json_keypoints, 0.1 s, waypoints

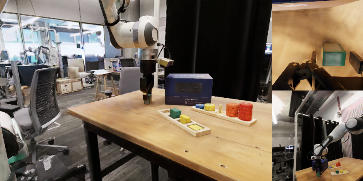R 591 246 32, 0 0 -100, -87 -49 0, 59. Camera 59 -307 224, 63 75 -21, 76 -65 -3
{"arm": {"points": [590.3, 245.5, 151.5, 624.7, 265.0, 31.6, 556.3, 226.5, 31.4]}}

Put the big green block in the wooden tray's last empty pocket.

{"arm": {"points": [590.6, 245.6, 151.5, 607.3, 255.1, 31.5, 573.7, 236.5, 31.5]}}
